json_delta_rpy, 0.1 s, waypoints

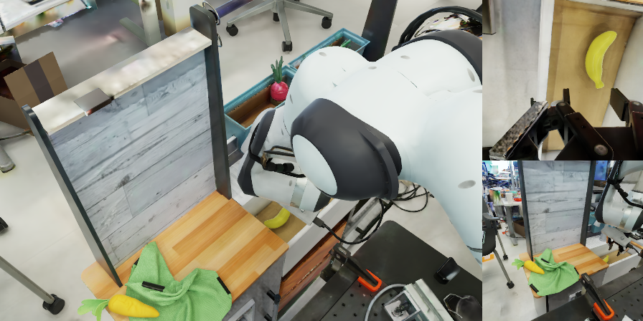R 552 -234 15, 15 -12 -98, 97 19 12, 50. Camera 182 290 910, 48 -43 -76, -67 -74 0

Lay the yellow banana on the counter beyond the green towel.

{"arm": {"position": {"x": 20.9, "y": 19.6, "z": -12.2}, "rotation": {"roll": 1.0, "pitch": -1.1, "yaw": -1.6}, "grip": 0.58}}
